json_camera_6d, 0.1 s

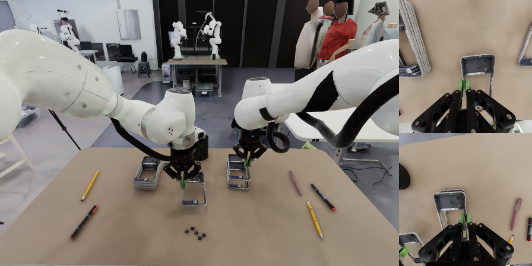R 195 121 910, 0 88 48, 100 4 -7, 5. L -59 181 808, 0 88 47, 100 -2 4, 5. Camera 585, 0 -89 -46
{"right": {"position": [0.195, 0.121, 0.910], "rotation": [0.081, -0.476, 0.876, 0.997, 0.036, -0.073], "gripper": 0.005}, "left": {"position": [-0.059, 0.181, 0.808], "rotation": [-0.046, -0.475, 0.879, 0.999, -0.018, 0.042], "gripper": 0.005}}

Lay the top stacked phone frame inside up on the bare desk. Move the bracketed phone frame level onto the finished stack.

{"right": {"position": [0.173, 0.129, 0.897], "rotation": [0.065, -0.475, 0.877, 0.998, 0.029, -0.058], "gripper": 0.000}, "left": {"position": [-0.076, 0.168, 0.822], "rotation": [-0.031, -0.475, 0.880, 1.000, -0.011, 0.029], "gripper": 0.000}}
